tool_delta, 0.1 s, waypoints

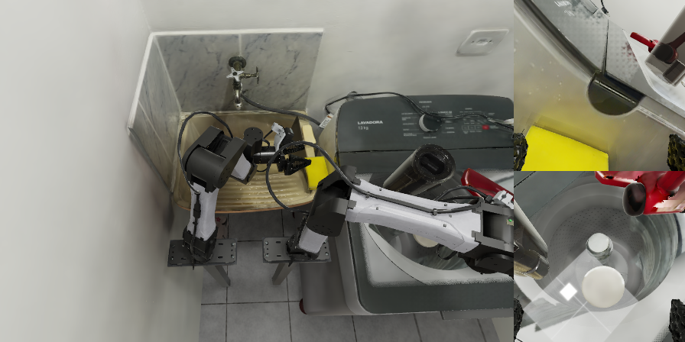R 462 596 184, 46 73 51, 71 4 -70, 93. L 162 767 466, 100 7 7, 9 -43 -90, 90. Camera 1088, 1 88 47, 100 -1 0

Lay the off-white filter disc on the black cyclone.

R479513538501501496501 L500499500500500500501
